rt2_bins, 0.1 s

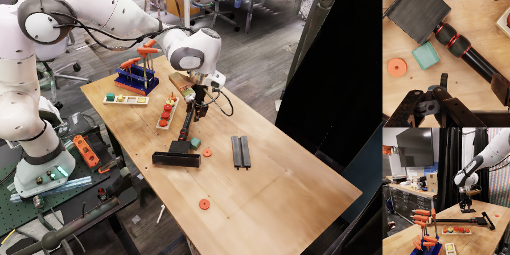R 528 -180 110, -21 2 -98, 9 100 0, 53. Camera 82 -814 862, 39 56 -73, 82 -57 0

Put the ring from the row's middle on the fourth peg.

0 127 108 124 128 128 117 88
